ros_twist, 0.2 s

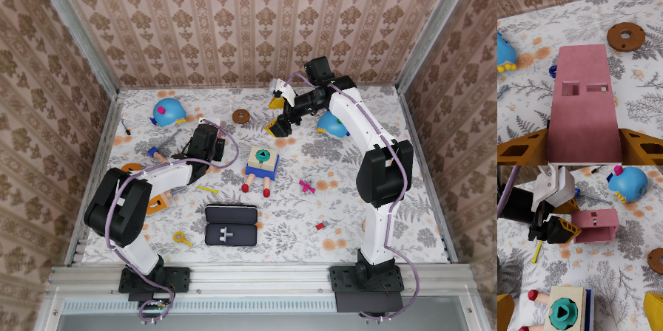R 419 -40 231, 6 83 -55, 98 -16 -14, 91. L 424 155 108, 80 -3 -60, -13 -98 -12, 44. Camera -154 6 958, 49 2 -87, 0 -100 -3

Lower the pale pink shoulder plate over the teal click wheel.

right_twist: {linear: {x: -0.003, y: -0.002, z: -0.002}, angular: {x: 0.00, y: -0.01, z: -0.01}}
right_gripper: {position: 0.092}
left_twist: {linear: {x: -0.008, y: -0.044, z: 0.018}, angular: {x: 0.14, y: -0.25, z: -0.65}}
left_gripper: {position: 0.000}
